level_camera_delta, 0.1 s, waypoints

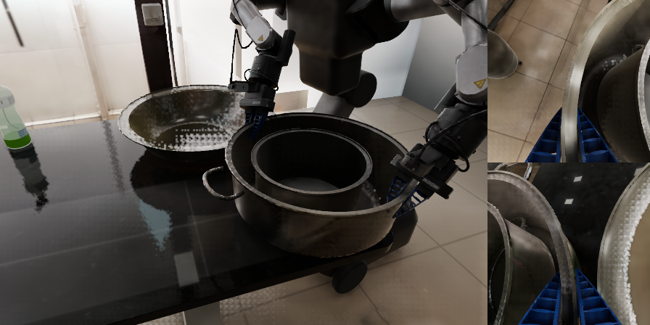R 24 449 842, -24 79 -57, -65 30 70, 17. L 315 450 516, -52 81 -25, -63 -18 75, 17. Camera 613, 0 54 84, 100 -1 0

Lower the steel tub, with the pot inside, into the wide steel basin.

R497491495498500501483 L498493494499500501483
